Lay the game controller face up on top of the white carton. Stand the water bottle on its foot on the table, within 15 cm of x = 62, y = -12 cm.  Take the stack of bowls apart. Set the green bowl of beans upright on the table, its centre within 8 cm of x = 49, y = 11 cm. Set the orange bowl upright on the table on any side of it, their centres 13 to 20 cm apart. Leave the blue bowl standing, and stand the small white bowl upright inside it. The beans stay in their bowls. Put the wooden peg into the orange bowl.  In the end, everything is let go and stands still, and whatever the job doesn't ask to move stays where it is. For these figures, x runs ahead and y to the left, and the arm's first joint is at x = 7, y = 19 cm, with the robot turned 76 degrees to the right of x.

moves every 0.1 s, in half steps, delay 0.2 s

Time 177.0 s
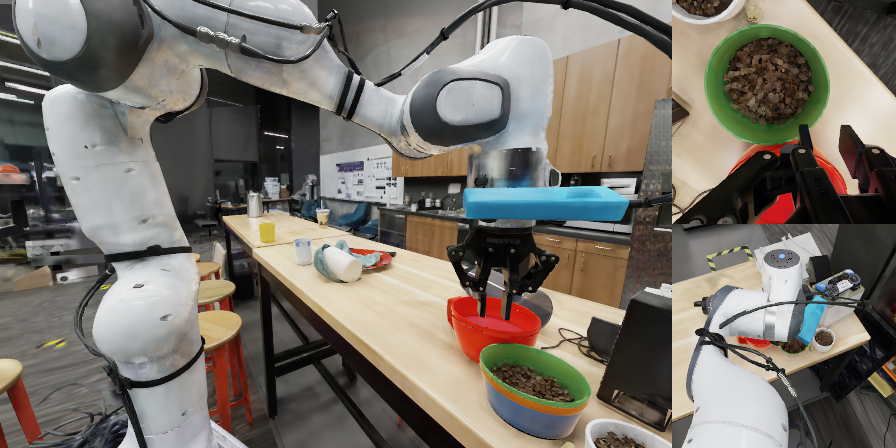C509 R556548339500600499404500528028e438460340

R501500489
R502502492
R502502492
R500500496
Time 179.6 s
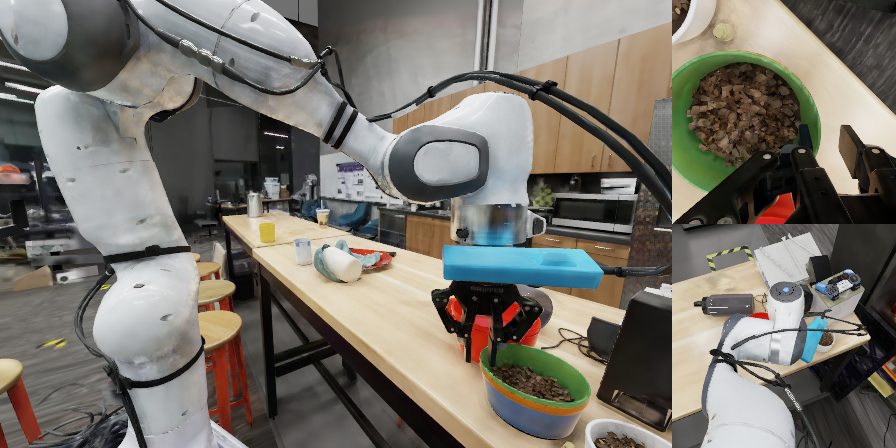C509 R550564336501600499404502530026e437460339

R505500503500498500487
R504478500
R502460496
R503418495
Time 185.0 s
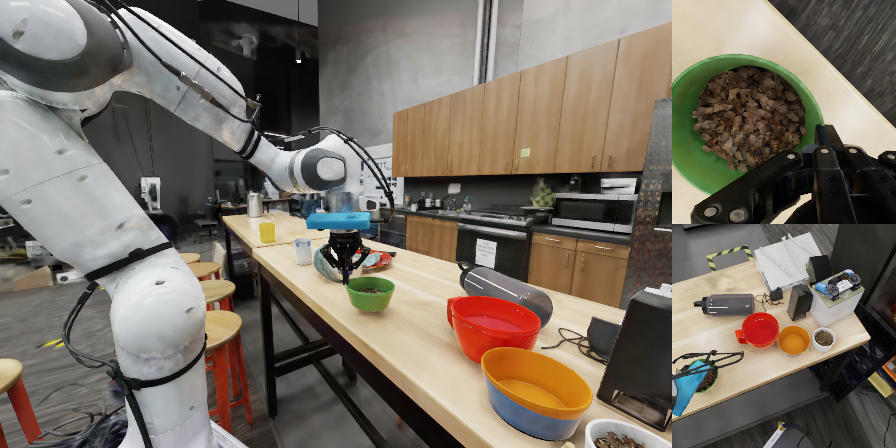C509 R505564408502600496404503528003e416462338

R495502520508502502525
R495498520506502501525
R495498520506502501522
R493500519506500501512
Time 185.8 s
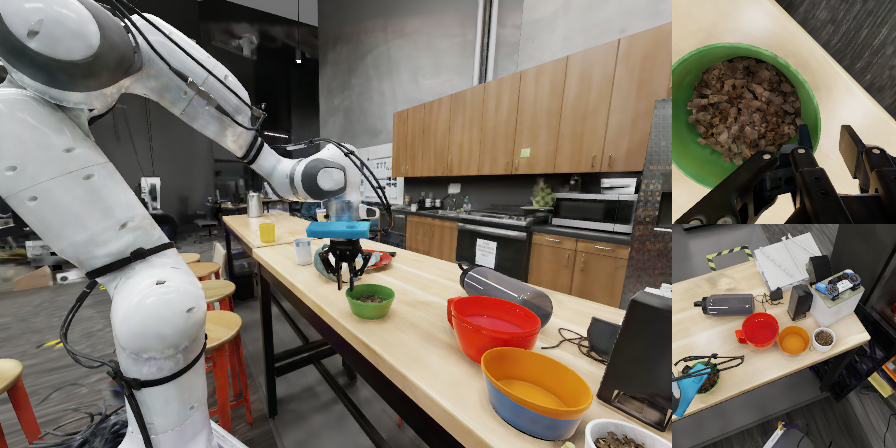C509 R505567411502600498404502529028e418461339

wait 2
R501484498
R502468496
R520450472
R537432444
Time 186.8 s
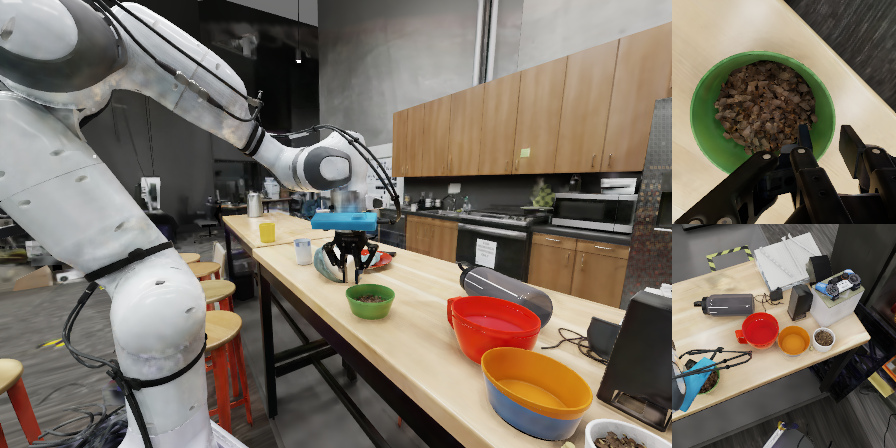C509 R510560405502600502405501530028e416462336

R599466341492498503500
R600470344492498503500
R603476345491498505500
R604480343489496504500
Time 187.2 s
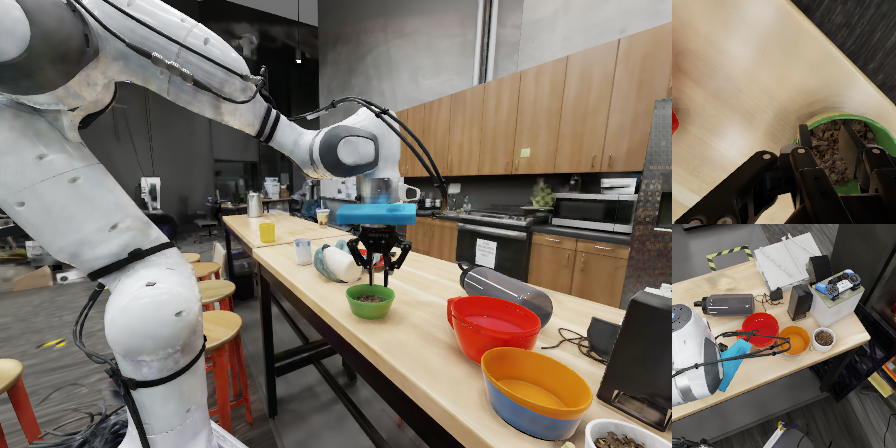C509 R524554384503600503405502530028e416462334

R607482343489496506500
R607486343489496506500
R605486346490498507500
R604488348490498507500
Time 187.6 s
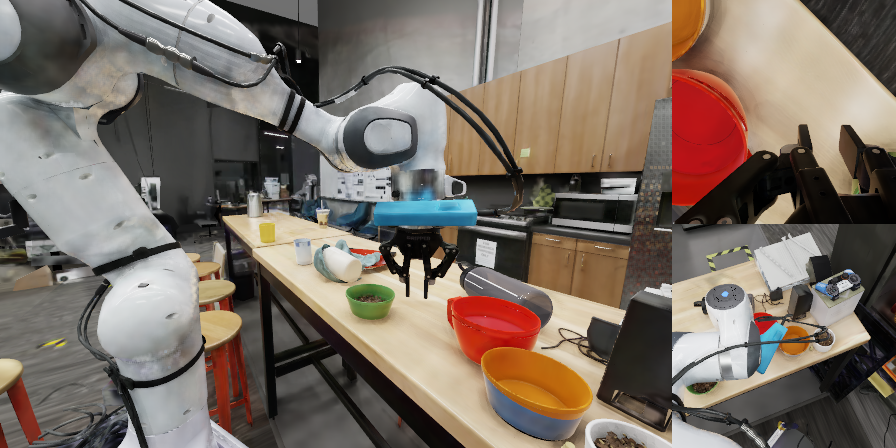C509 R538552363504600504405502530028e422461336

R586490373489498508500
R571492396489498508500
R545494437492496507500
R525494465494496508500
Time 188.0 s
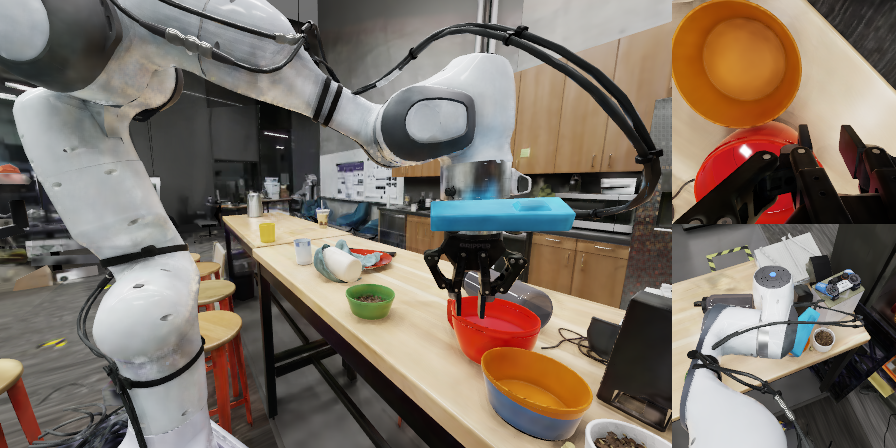C509 R551551343504600502405503531028e432460338

R511492481497498507500
R504490486499498506500
R501490487499498506500
R500490487499498506500
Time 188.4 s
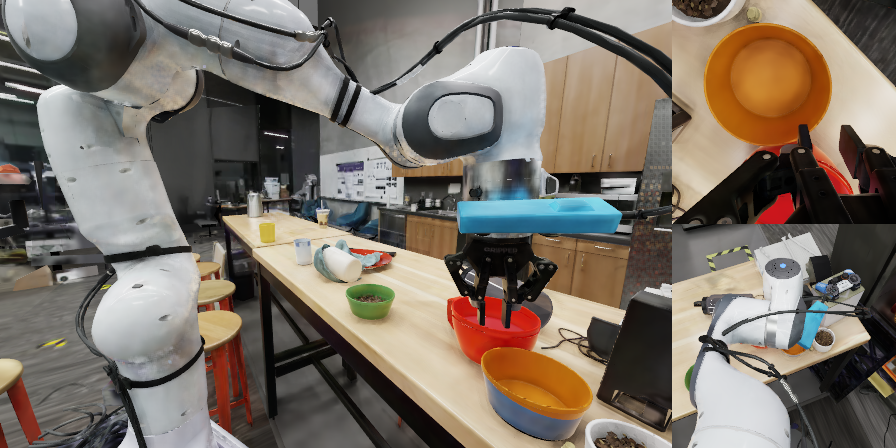C509 R556551339503600500405503530028e437460340

R501494487
R502498490
R503500495
hold
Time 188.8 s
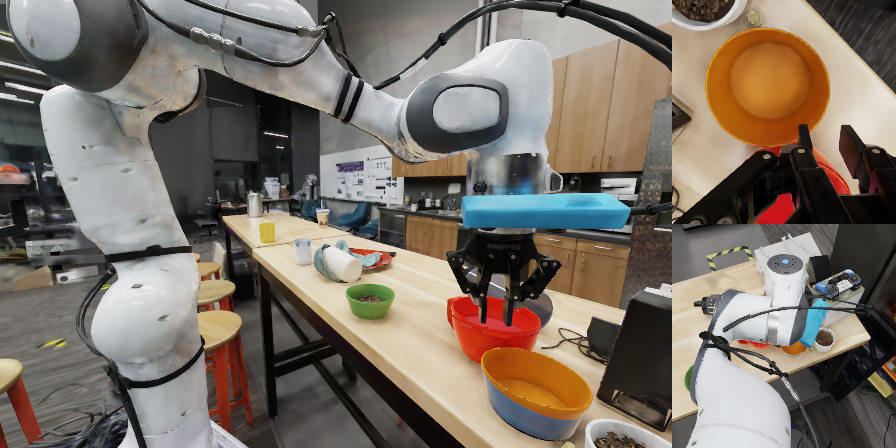C509 R556550337501600500404501529028e438460340

hold
hold
hold
hold
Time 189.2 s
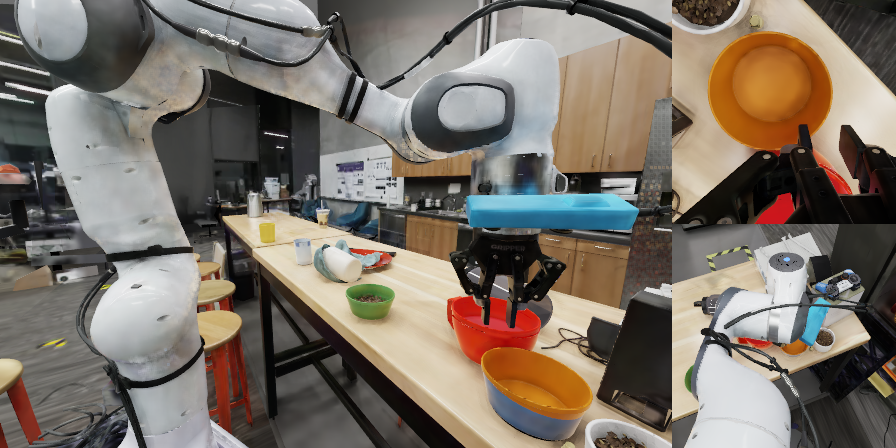C509 R556550337500600499404501529028e439460341

R486518498
R473538492
R466570488
R466594488
R476590491
R483576494
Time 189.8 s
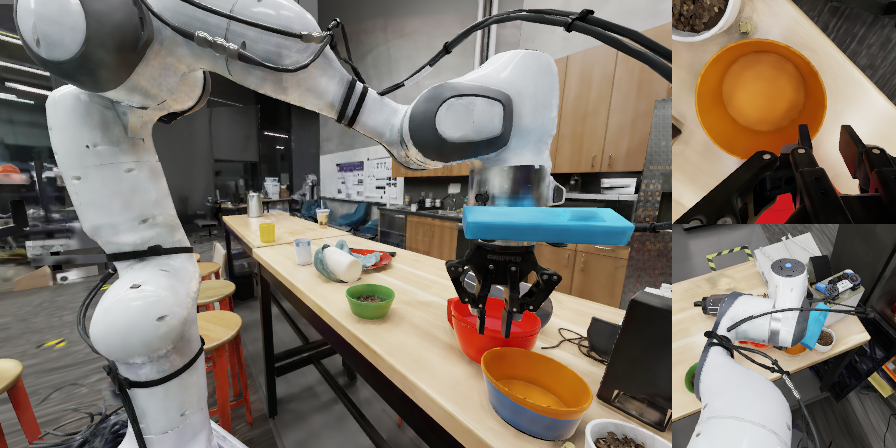C509 R554555336498600499404499529028e439460341

R492548498499500493500
R498526499499500493500
R500514500499500493500
R501508498499500493500
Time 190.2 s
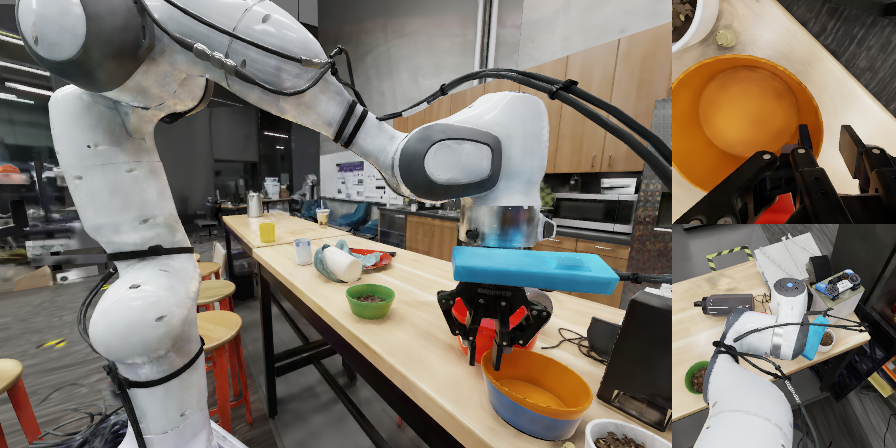C509 R551565335498600499404498529028e440460341

R501508498
R500508500
R498506499500500496473
R496502500499500497473
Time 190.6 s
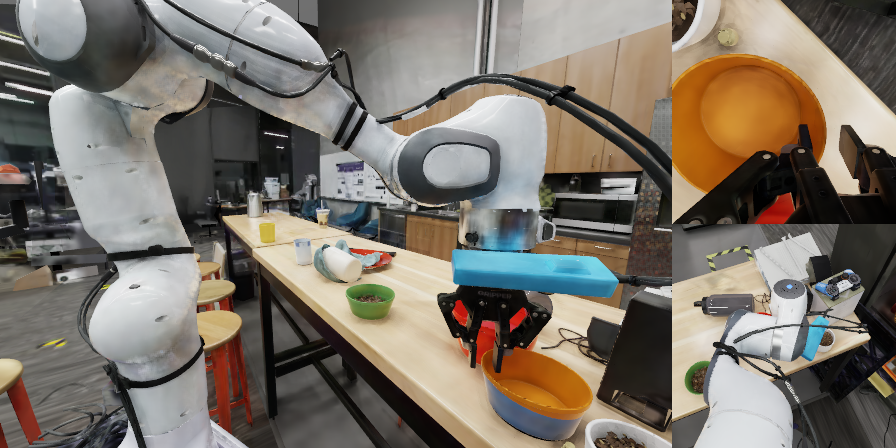C509 R551566335499600499404500529028e440460341

R496498500499500497477
R496496500498500499487
R497482496
R498472495
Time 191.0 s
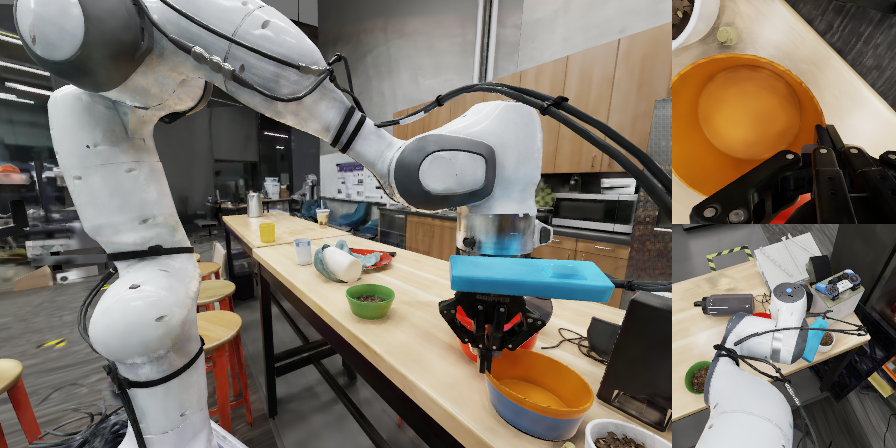C509 R551567335501600500404501529004e439460340

R498444495
R496420494
R496396494
R497382496
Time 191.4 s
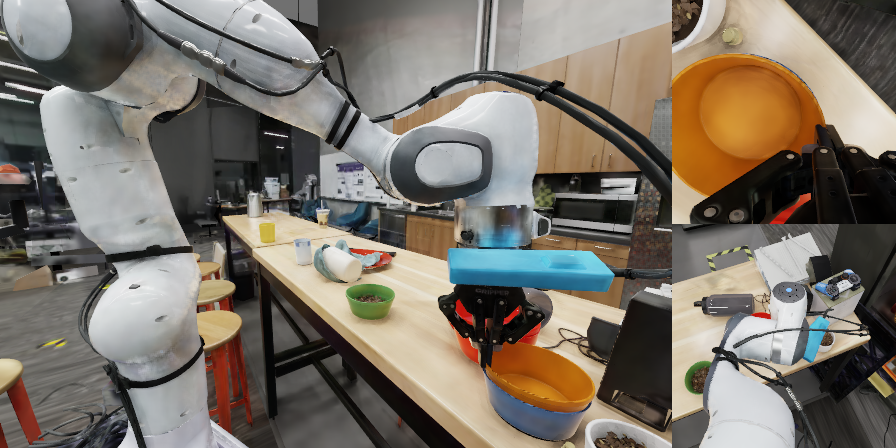C509 R551563335503600499404503528004e437460339

R498396499
R499414502
R500448504497502505497
R502472505497502507497
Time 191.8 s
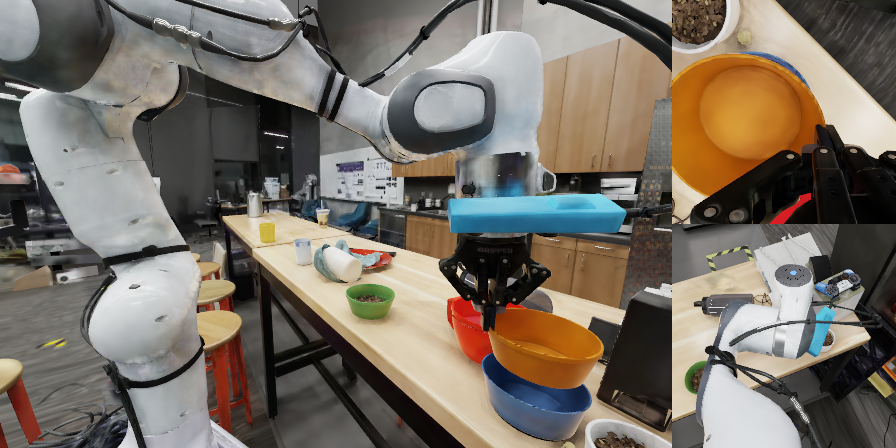C509 R551549334504600500404503529004e431460337

R502488505497502507497
R502494505497502507497
R502494505497502507497
R502494505497502507497
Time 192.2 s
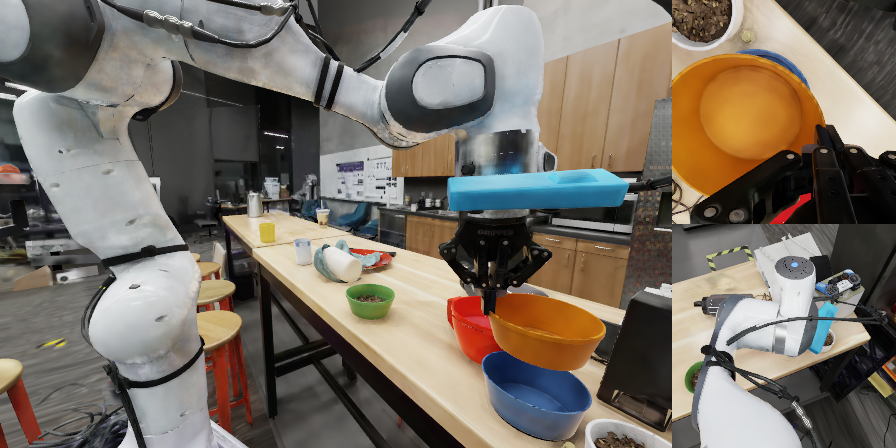C509 R551544334504600501404504529004e430460337

R505494503497500507497
R506498501
R507500499
R505502498
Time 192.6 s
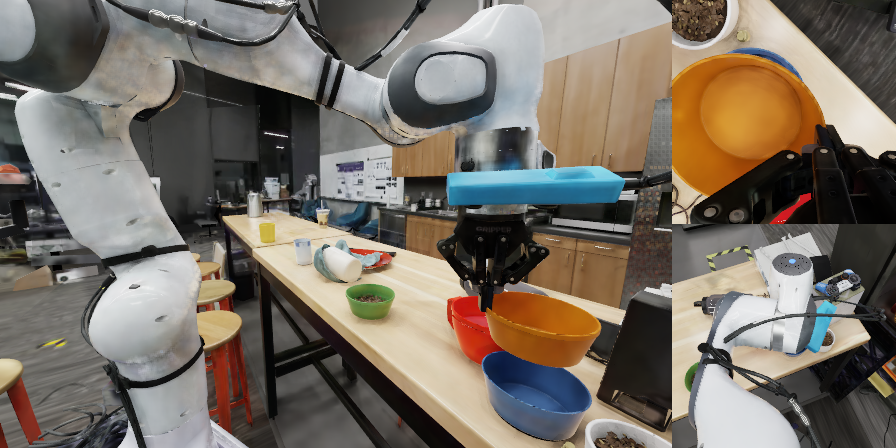C509 R550543334502600500404502529004e431460338

hold
hold
hold
hold
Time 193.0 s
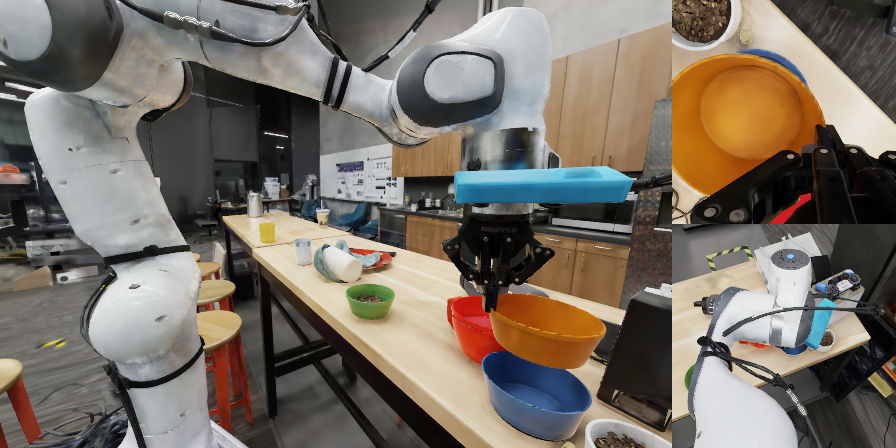C509 R551544334500600499404501529004e433460338

hold
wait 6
R497502501
R497504501
R497504501
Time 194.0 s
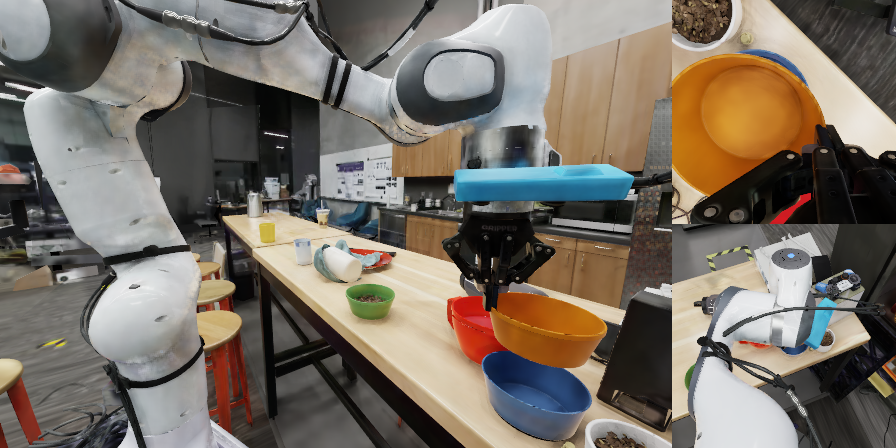C509 R551543334501600499404501529004e433460338

R497504501
R497494516
R495484531
R492476574
R488472611
R487474646
R484480665
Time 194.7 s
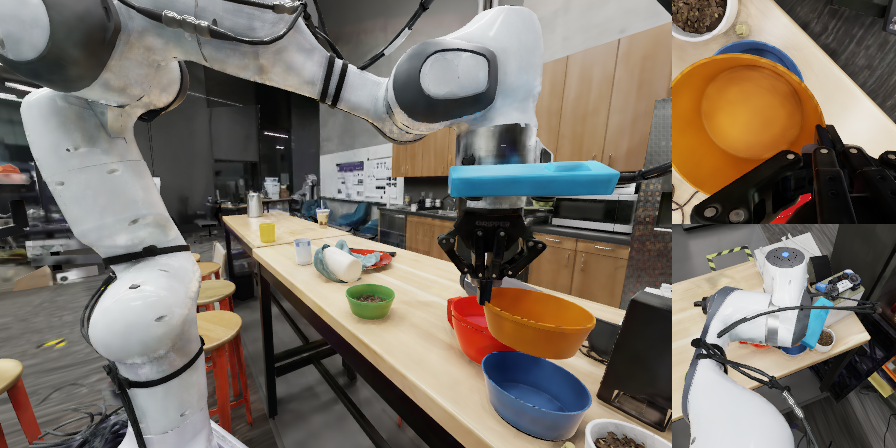C509 R550542338500600499404501528004e432460339

R482488670
R482496670
R482504666
R484508665502506501497
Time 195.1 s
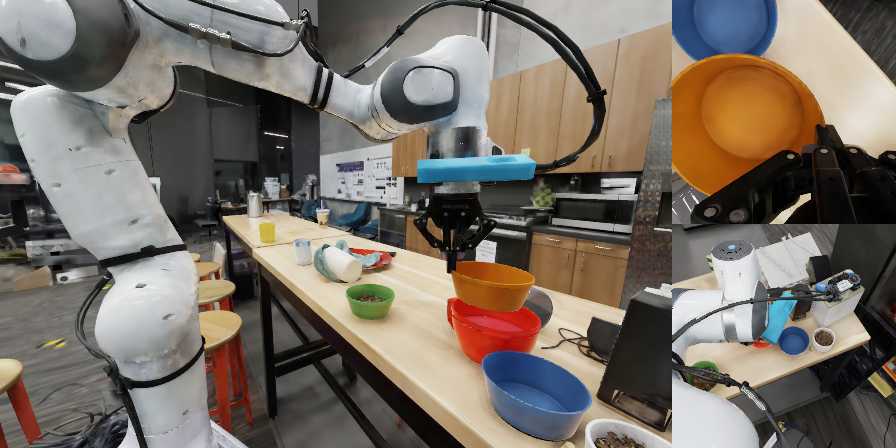C509 R548538362501600498404501527004e430460340

R489520665502506501497
R494528667
R502546665
R508560663
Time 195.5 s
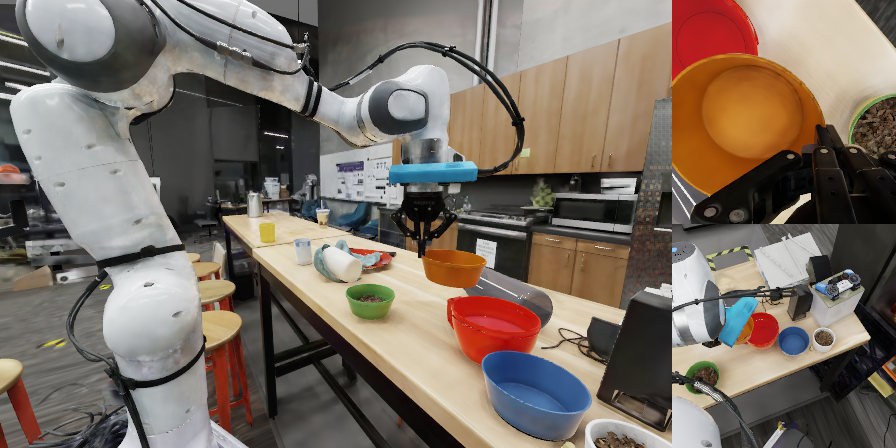C509 R543539385501600499404501527003e432460343

R513590641
R514616621
R516620583
R516618552
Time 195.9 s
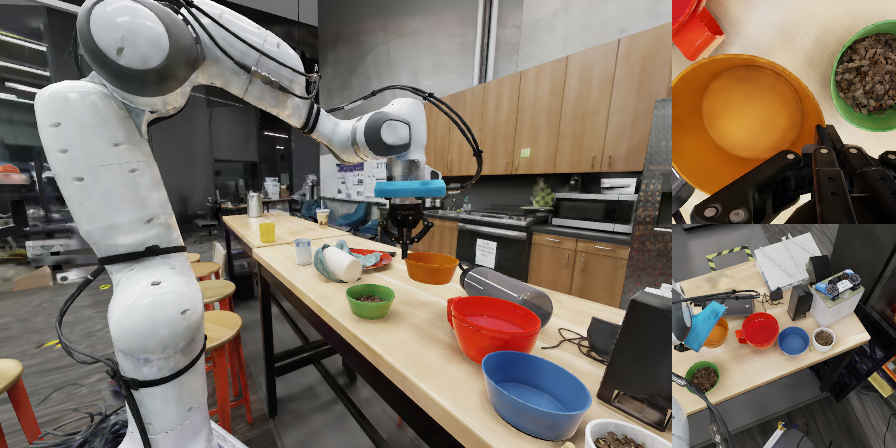C509 R540548407501600498404501527003e437460349

R513592528
R509568518503506499497
R506538516504506497498
R506520516504504497497
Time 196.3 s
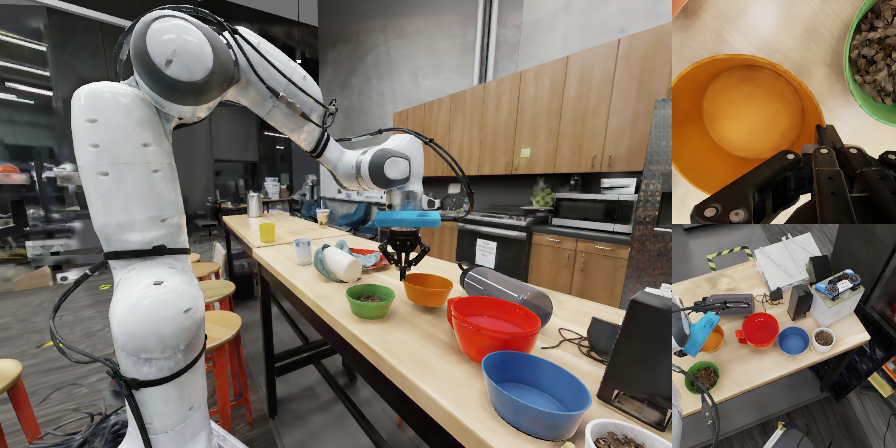C509 R541564413500600497404501527003e444461355

R506510516504504497525
R506506516504504497525
R506506516504504497522
R506508516504504497512
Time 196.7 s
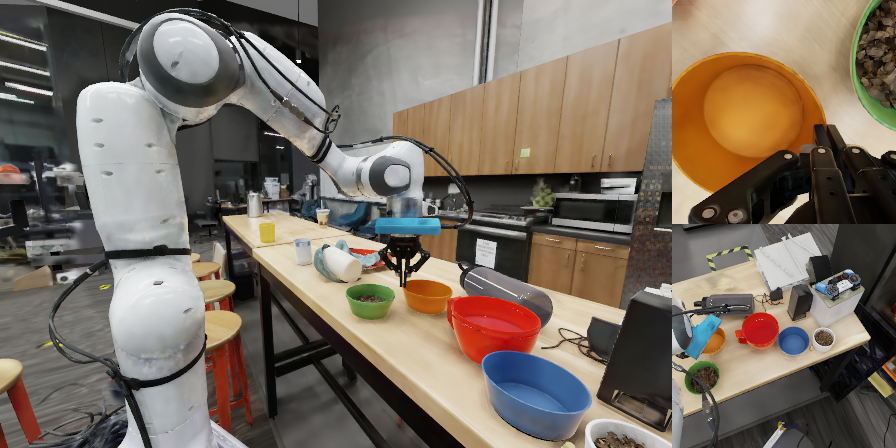C509 R542567413500600497404501527011e446461355

R502508514
R501508512
R501506507
R501504503
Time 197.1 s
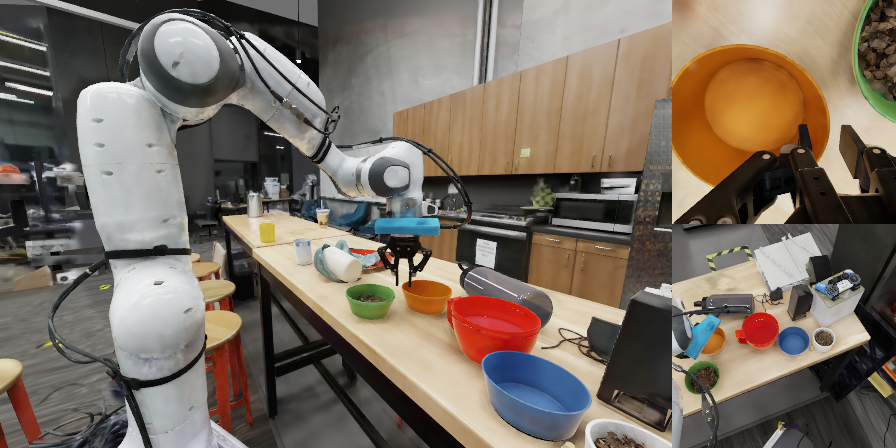C509 R542567415501600499404502529028e446461356

hold
hold
hold
hold
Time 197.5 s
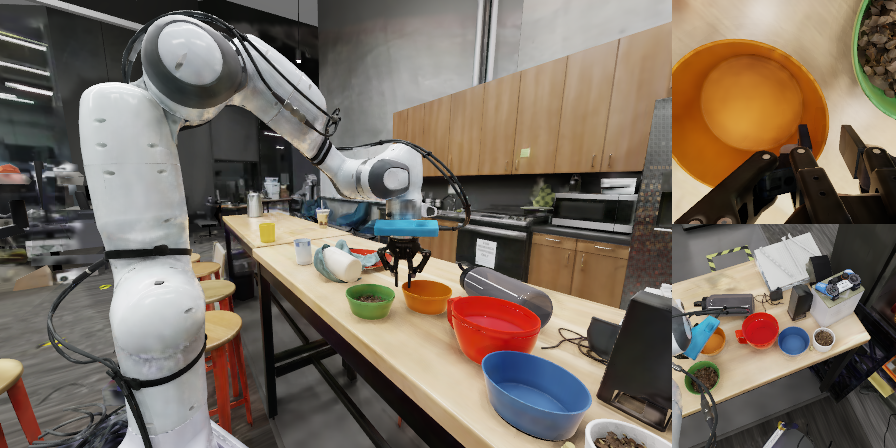C509 R542568415501600499404501529028e446462356

R502480496
R502460496
R510436460
R517416422499502502500
R523416371498504504500
R528424336
R530442318498502504500
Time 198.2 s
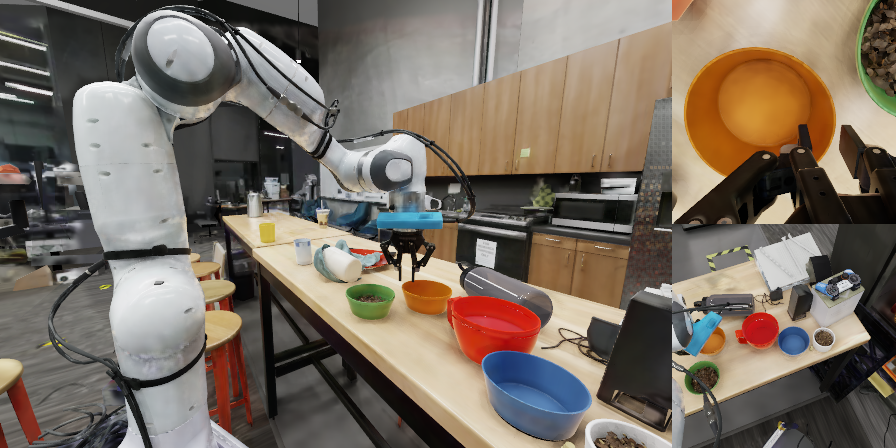C509 R544561411502600500405502531028e444461354

R530458313496502503500
R528472312495502502500
R526480313495502502500
R523486314495500502500
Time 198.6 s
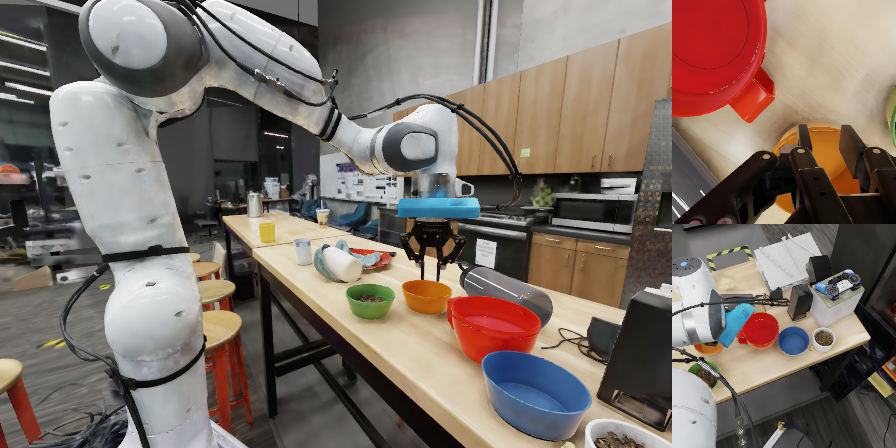C509 R551553386502600502407501536028e440460347

R523486314494500504500
R523488314494500504500
R529486317494500504500
R533488317494500504500
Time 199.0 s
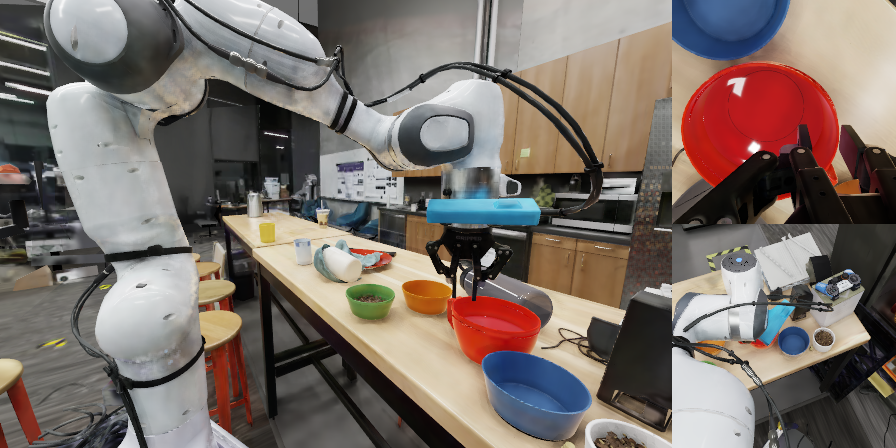C509 R557552360502600502408501539028e440460344

R538492315493500506500
R540496320493500506500
R541500327495500506500
R537500360497500507500
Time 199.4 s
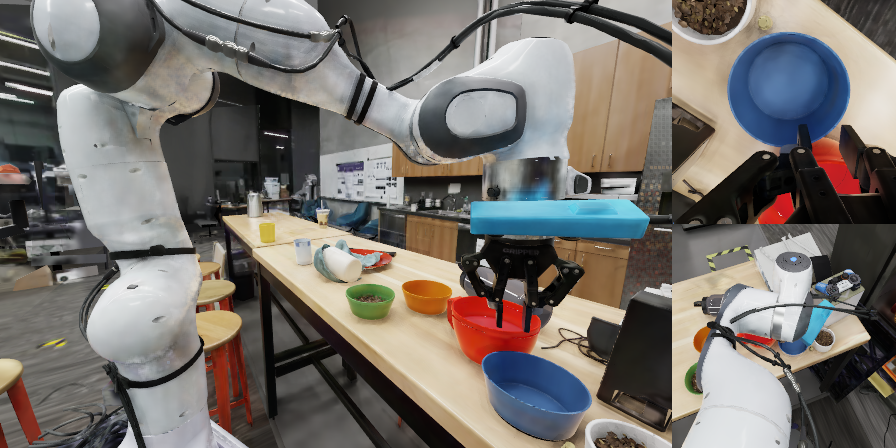C509 R561551332504600501409503542028e443461342

R531500391498498508500
R523498436498496508500
R515496467499494506500
R508494488499494506500
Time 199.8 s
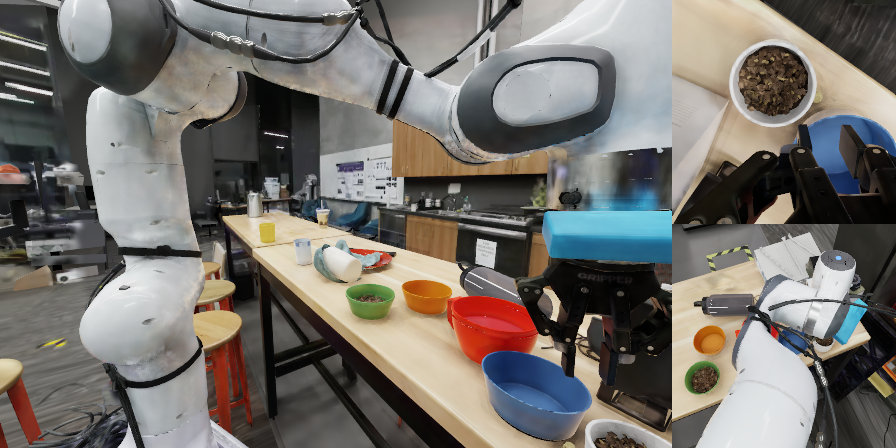C509 R566552311504600499411503545028e450462342

R503492495499494506500
R497490496500496504500
R497490496500496504500
R497492496
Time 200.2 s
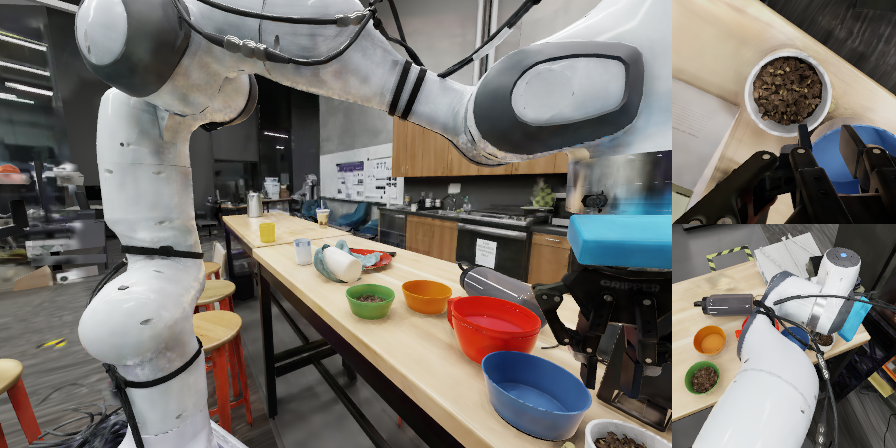C509 R568552309503600499410503544028e454463342

R498496495
R500500496
R500502496
R500502500
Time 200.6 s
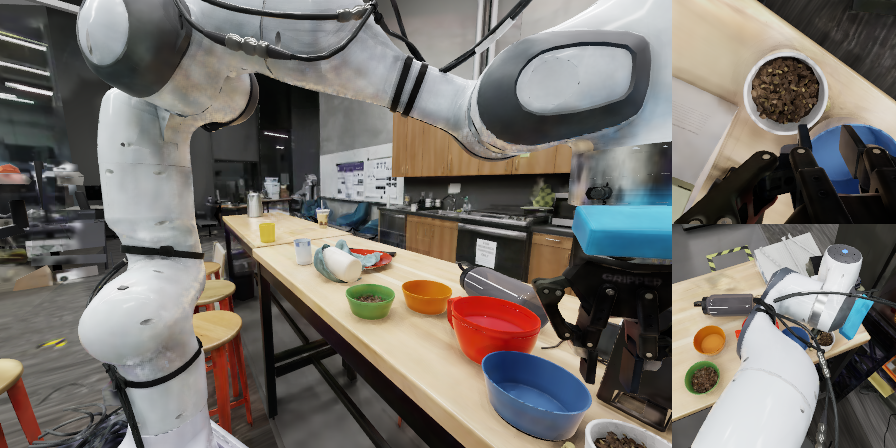C509 R567551309501600499409502542028e454463343

hold
hold
hold
hold
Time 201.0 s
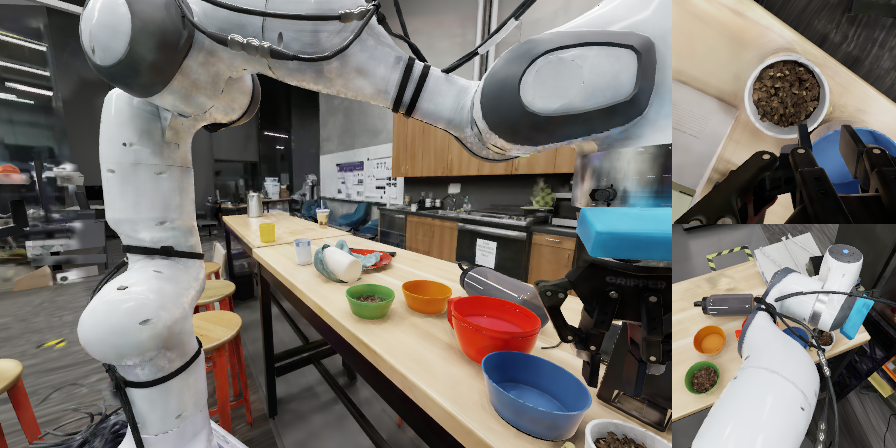C509 R567551308501600499409501542028e454463343

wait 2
R488520497
R479540492
R473570492
R473596492
R481592493
